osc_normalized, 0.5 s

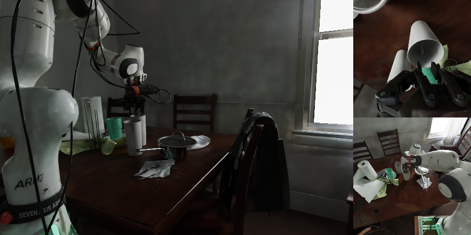R 560 388 218, 11 33 -94, -96 30 -1, 28. Camera -128 -609 430, 70 69 -20, 70 -72 -5

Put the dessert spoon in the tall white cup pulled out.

[-0.257, -0.214, 0.042, -0.314, -0.199, 0.300, 0.38]
